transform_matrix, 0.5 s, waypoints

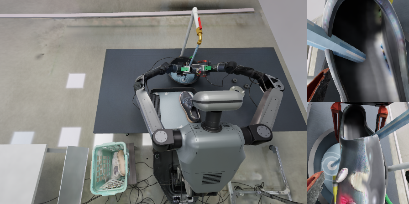R 551 -114 245, 40 72 -57, 84 -3 55, 90. L 582 -16 187, 29 -73 -62, -85 10 -52, 73. Camera -67 288 1166, 36 -2 -93, -6 -100 0
right matrix: -0.373 0.838 0.398 0.551 0.697 -0.030 0.717 -0.114 0.613 0.545 -0.572 0.245; gripper: 0.090
left matrix: -0.440 -0.851 0.286 0.582 -0.673 0.101 -0.733 -0.016 0.595 -0.515 -0.617 0.187; gripper: 0.073

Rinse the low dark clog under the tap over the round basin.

right matrix: -0.373 0.842 0.390 0.558 0.692 -0.027 0.721 -0.096 0.618 0.539 -0.573 0.229; gripper: 0.091
left matrix: -0.438 -0.852 0.286 0.582 -0.673 0.100 -0.733 -0.016 0.596 -0.514 -0.618 0.187; gripper: 0.032
